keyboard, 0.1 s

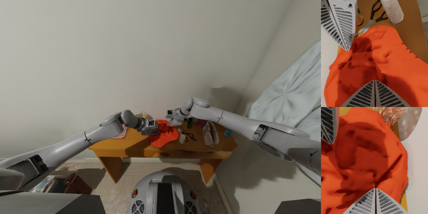R 76 539 568, -29 86 42, 5 -43 90, 0. L -23 541 497, 47 76 44, 0 50 -87, 0. Base. Camera 626, 0 54 84, 100 0 0

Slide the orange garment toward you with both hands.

R> f2 L> d1 f2
